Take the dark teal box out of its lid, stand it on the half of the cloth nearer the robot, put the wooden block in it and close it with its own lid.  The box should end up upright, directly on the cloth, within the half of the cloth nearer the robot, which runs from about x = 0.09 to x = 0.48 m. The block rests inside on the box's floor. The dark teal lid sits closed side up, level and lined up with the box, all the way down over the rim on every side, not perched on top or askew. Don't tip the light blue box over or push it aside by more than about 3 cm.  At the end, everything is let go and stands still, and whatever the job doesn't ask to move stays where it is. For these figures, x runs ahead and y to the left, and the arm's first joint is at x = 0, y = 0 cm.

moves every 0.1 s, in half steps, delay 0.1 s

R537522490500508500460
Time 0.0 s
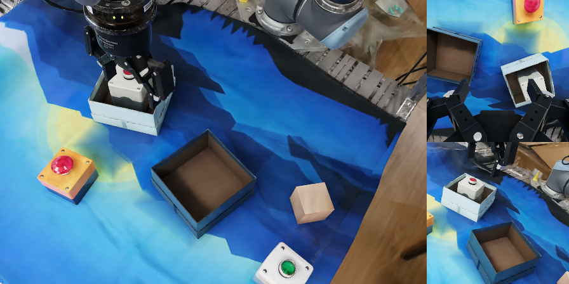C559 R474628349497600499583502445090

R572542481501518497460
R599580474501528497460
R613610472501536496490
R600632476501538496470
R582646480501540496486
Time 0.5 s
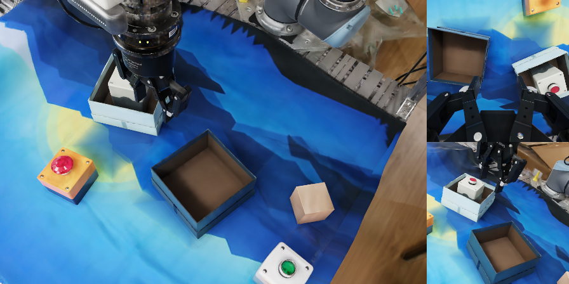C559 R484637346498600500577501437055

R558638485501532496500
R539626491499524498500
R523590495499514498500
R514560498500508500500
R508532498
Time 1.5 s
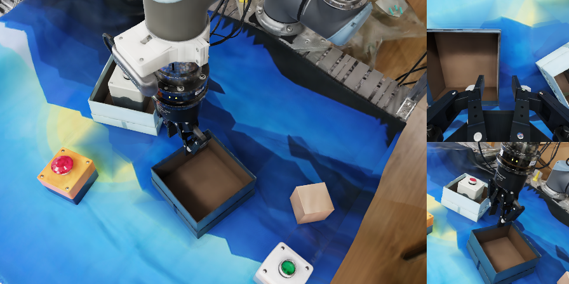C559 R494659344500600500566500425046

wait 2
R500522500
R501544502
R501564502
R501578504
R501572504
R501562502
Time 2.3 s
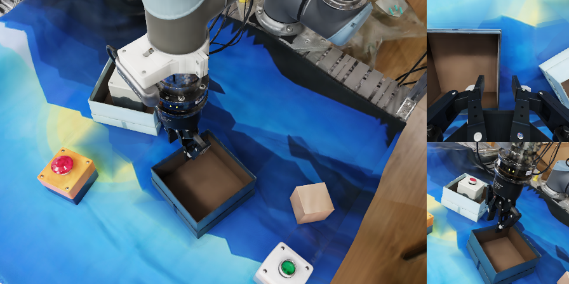C559 R494666345500600500566500425046

R499542503500500500460
R499524503500500500460
R498512501500500500460
R498504501
R498502501500500500467
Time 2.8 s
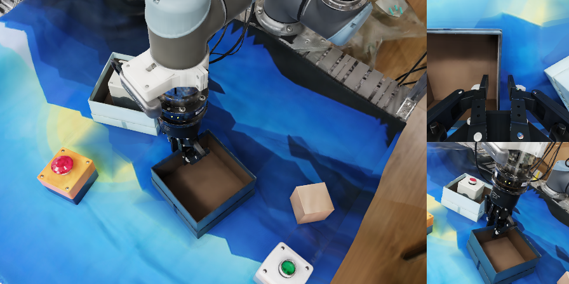C559 R494672345500600500566500425026

R498500501500500500483
R498500501500500500494
R498500501500500500493
R500480500
R500462500
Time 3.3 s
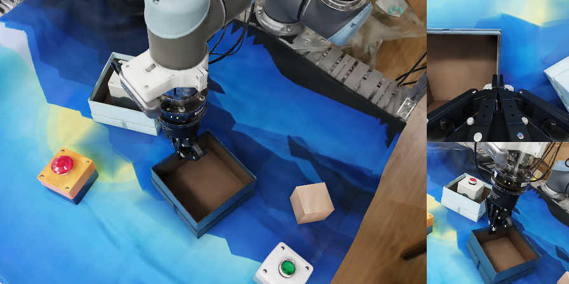C559 R494672345500600500566500425004

R500432500
R500404500
R500416500
R500436500
R500460500
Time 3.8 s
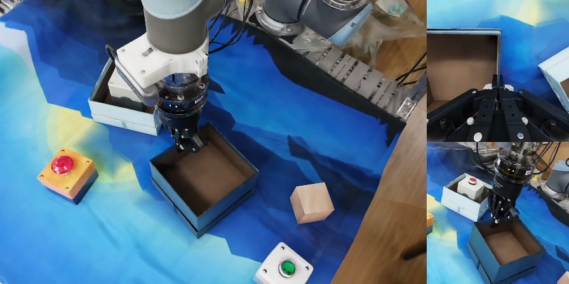C559 R494663345500600500566500425004

R502478499
R502488499
hold
hold
R499506498
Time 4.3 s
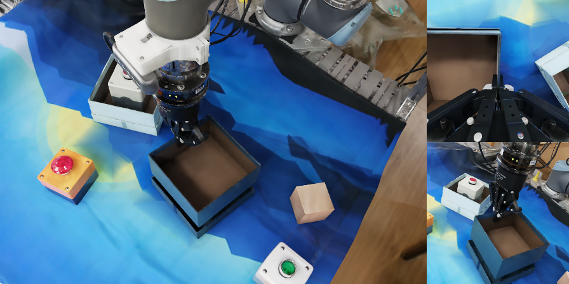C559 R494658345500600500566500425004

R499508498
R499508498
R502508499
R502506499
R500504500
R500502500
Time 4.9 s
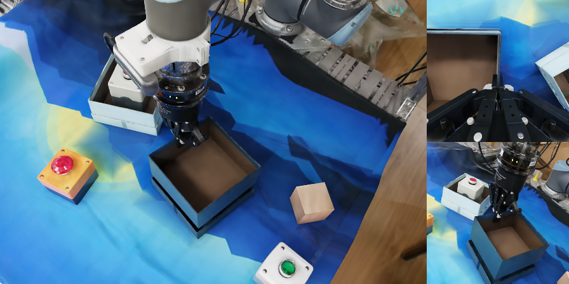C559 R494659345500600500566500425004

hold
hold
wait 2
R505478542500480500496
R511458585500460500496
R517456635500436500496
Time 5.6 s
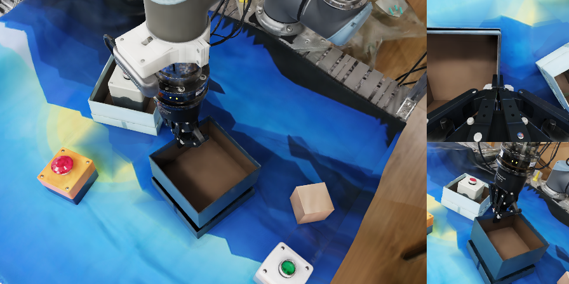C559 R494659346500600500567500426004

R521462674500418500496
R524480696500406500496
R526494710500400500496
R529516711500398500496
R528532710500398500496
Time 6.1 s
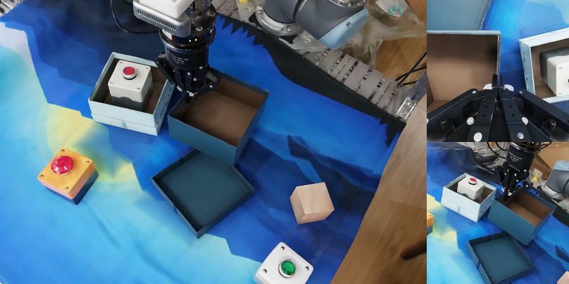C559 R496654371500600500592500460004

R525552681500414500496
R522570653500432500496
R518584608500456500496
R512592570500474500496
R507582540500486500496
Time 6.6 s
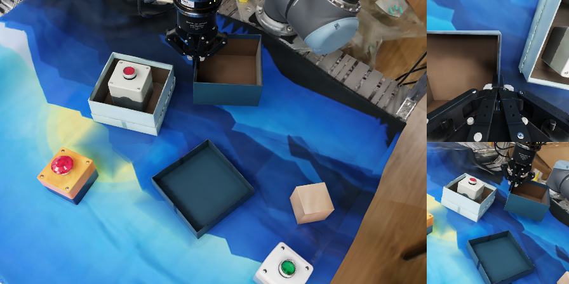C559 R500662397500600500600500501004

R502568520500494500496
R501546510500496500520
R500528506500498500520
R499516504500500500520
R499508503500500500520
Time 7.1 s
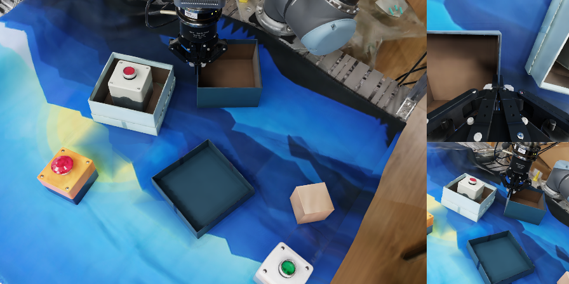C559 R501671401500600500600500505009

R500504500500500500510
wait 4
R500468500
R500438500
R515414481500500500540
R531400459498498501540
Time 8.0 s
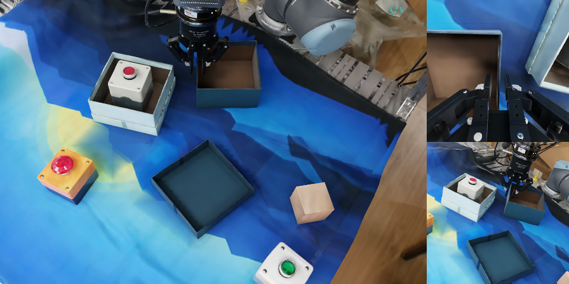C559 R501669401501600500600499505024

R560414420498496501540
R586428388500494500540
R604448361500492500540
R618464346500492500532
R626476337500492500520
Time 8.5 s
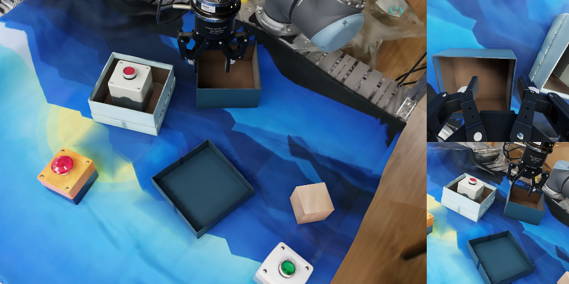C559 R510658388500600500600500507064

R629484334500492500521
R630490330501492502511
R630494330500490500500
R630500330500490500500
R630504330500490500500
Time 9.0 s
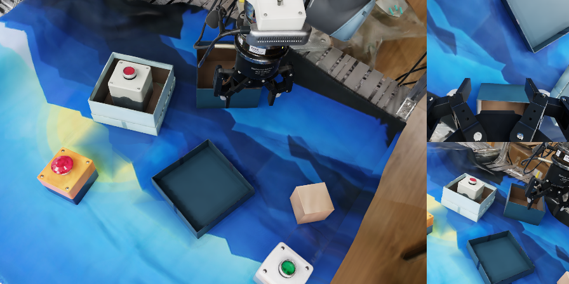C559 R528655363501600500599499512084

R630510330498490501500
R630514330498492501500
R623520340498492501500
R615524349500494500500
R599534371
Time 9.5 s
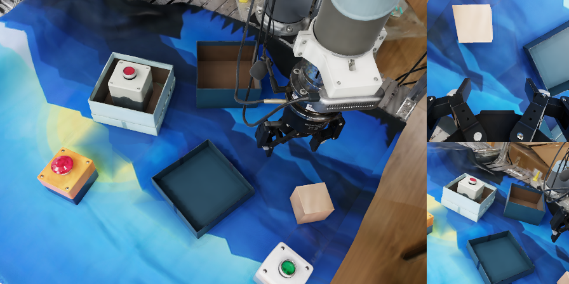C559 R547657338500600500599500517084

R584542391
R558536425
R537526452
R520514472
R510506486
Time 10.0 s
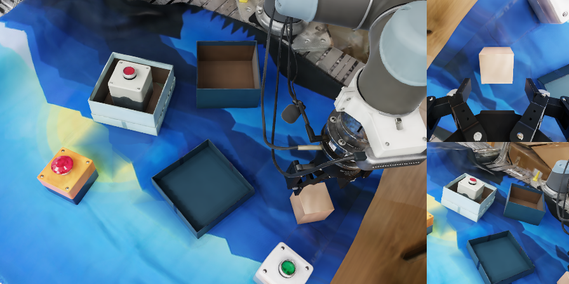C559 R559663323500600500598499518084

R504500492
R501498496
hold
hold
hold
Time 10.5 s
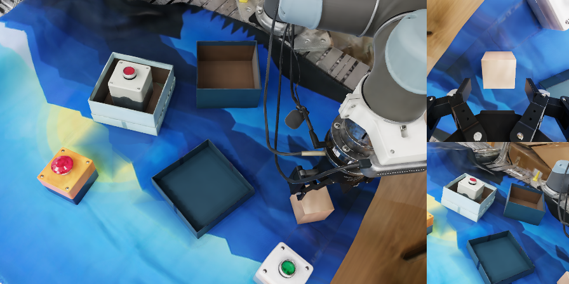C559 R560663322500600500598500518084

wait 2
R499520503
R499540503
R499560503
R500574500
R500570500
R500562500
R501544502
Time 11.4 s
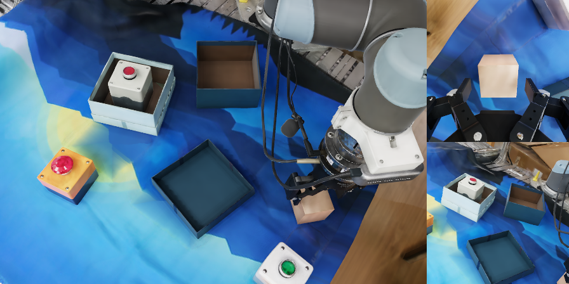C559 R559671322500600500598500518084

R501528502
R501516502500500500460
R500508500500500500460
R500506500500500500460
R500504500
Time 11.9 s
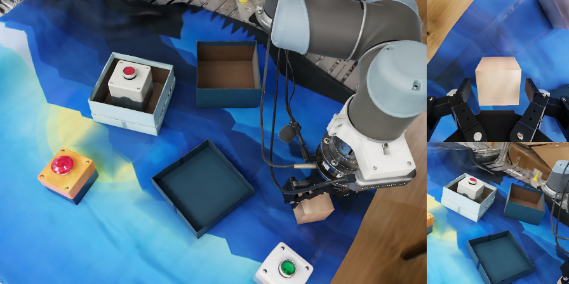C559 R559674322500600500598500518078

R500504500500500500460
R501504502500500500460
R501484502500500500460
R501464502500500500460
R501444502
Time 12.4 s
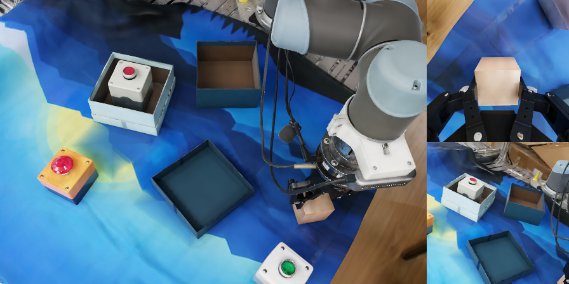C559 R560674322500600500598500518060

R499426498
R499440498
R499456498
R499474498
R499484498
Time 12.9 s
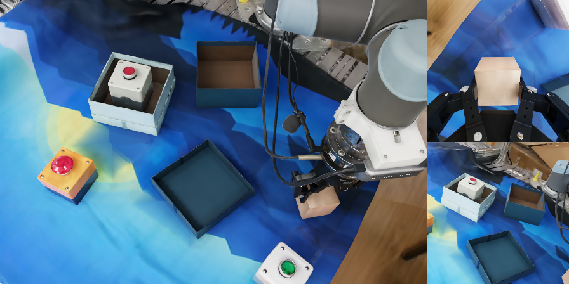C559 R560666322500600500598500518060

R499490498
R500494500
R500496500
hold
hold
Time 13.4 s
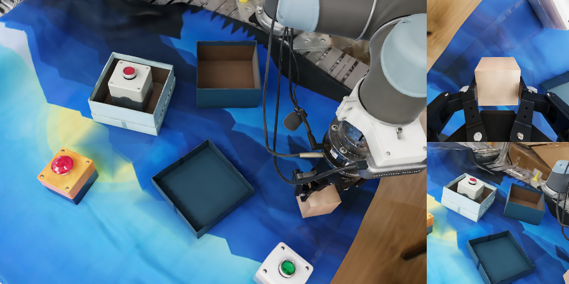C559 R559665322500600500598500518060

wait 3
R483468531500496500490
R468434563500492500490
R445420608500488500490
R427418644501484502490
R414430669501482502490
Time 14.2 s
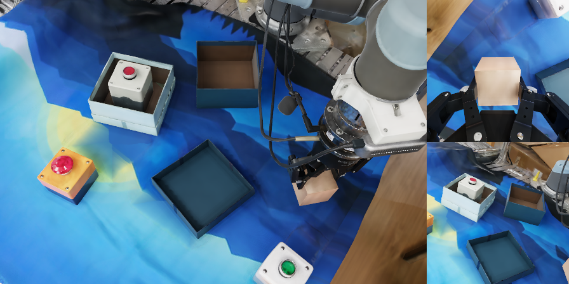C559 R556659328500600500598500521060

R406442684503480501490
R403456693502480499490
R402466698502480499490
R401476700502480499490
R401482700500480500490
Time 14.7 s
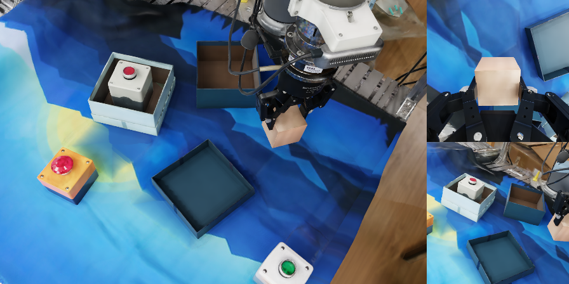C559 R541649355500600500595500531060

R401490700500480500490
R401496700500480500490
R407508692500484500490
R412516682500486500490
R433544644502490499490
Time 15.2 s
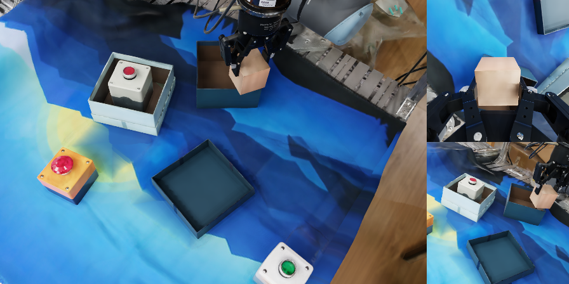C559 R525647385500600500592500540060

R451568608502494499490
R470594569
R483610539
R492620520
R497626509
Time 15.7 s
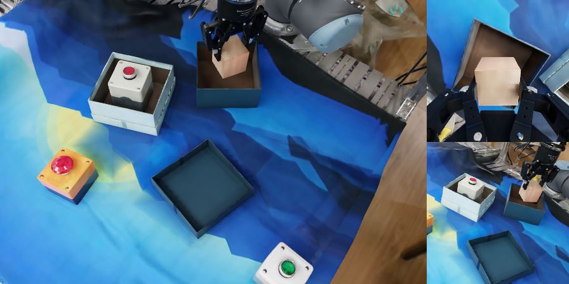C559 R518658400500600500590500543060

R498606507
R499586504
R501556504500500500514
R501534502500500500512
R501518502500500500512
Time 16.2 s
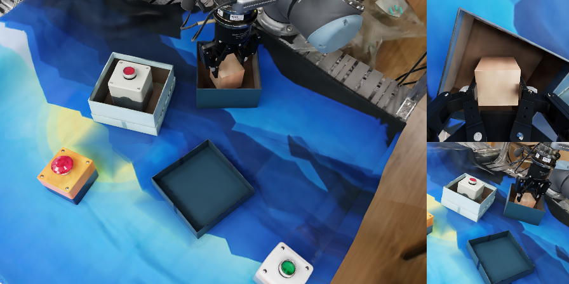C559 R518672401500600500590500543060

R501510502499500498512
R500506500499500498511
R500504500
hold
hold
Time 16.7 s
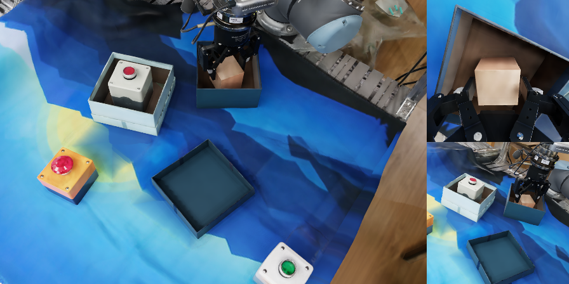C559 R518674401500600500590500543072

hold
R500470500
R500440500
R501410497501500502464
R501388496501500502464
R502392455501494502464
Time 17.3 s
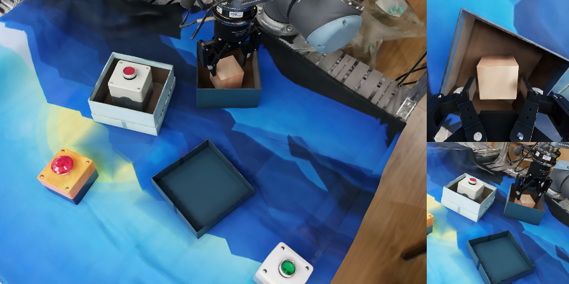C559 R518668401501600500590500543072

R502400415501488502490
R504426370500482500477
R504448337500478500493
R505472315500476500500
R505490301500476500500
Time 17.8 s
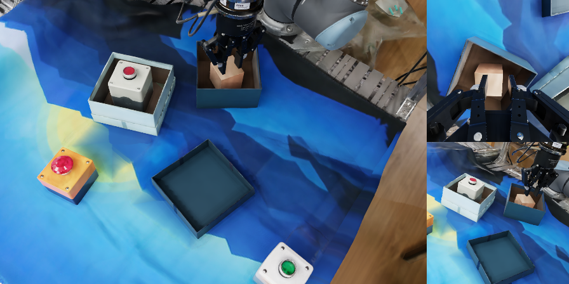C559 R518655388500600500587500549036

R506512296500474500500
R507526296500474500500
R508548310500476500500
R507562325498478501500
R506576363498482501500
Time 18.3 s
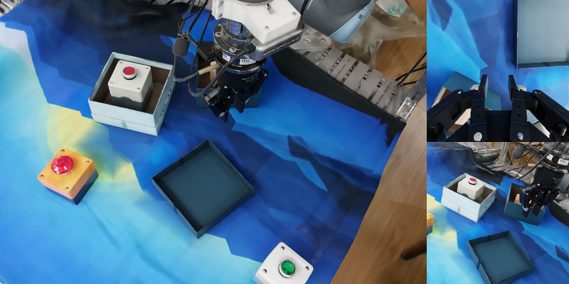C559 R518658359501600501580499560036

R505582398498488501500
R504564436499492503500
R502544461
R502524480
R501512491
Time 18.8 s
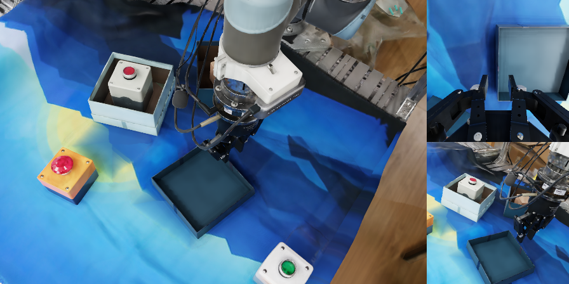C559 R519668344500600500576500565036

R503504495
hold
hold
hold
hold
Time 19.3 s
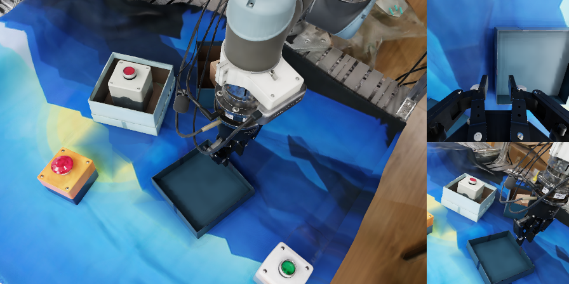C559 R519669343500600500576500565036

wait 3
R498518501
R499536503
R499554503
R501568502
R501564502
R500558500
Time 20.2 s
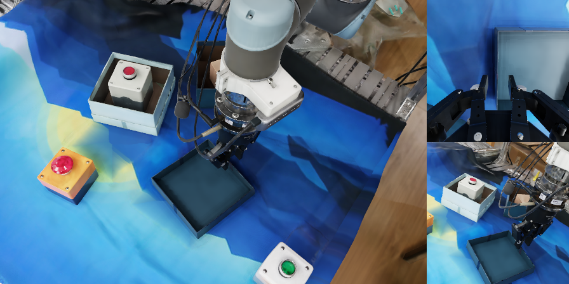C559 R519674343499600500576501565036

R500540500
R500526500
R500514500501500497464
R500508500501500497464
R500504500501500497464
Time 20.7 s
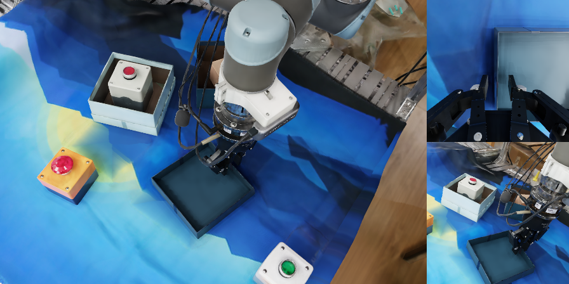C559 R519680343500600500576500565036

hold
R498500501500500500477
R498498501500500500493
R498478501
R500458500
